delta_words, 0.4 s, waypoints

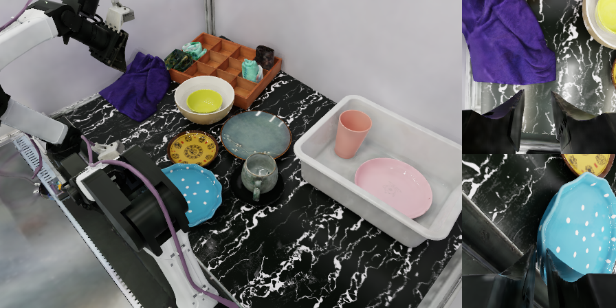R -216 776 530, 35 64 68, 86 -52 5, 10. L -320 622 877, 43 75 50, 76 0 -65, 30. Camera 823, 0 76 65, 100 0 0

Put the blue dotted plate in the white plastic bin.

R right 26 up 75 away 6 tipaway 5 cw 4 tipright 3 close 10 L right 0 close 1
